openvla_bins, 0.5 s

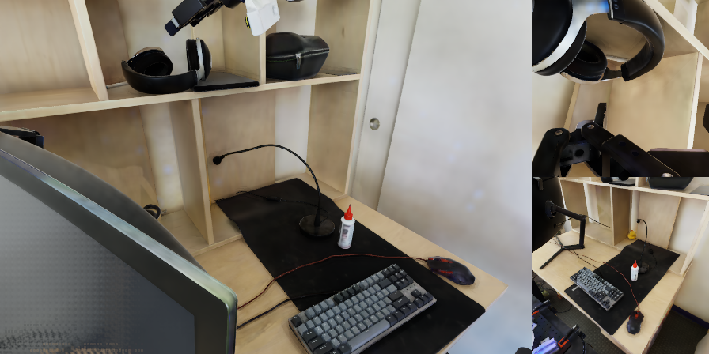R -175 -305 590, -79 32 53, -27 59 -76, 88. Camera 620, 0 -89 -45

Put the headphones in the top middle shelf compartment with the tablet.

done
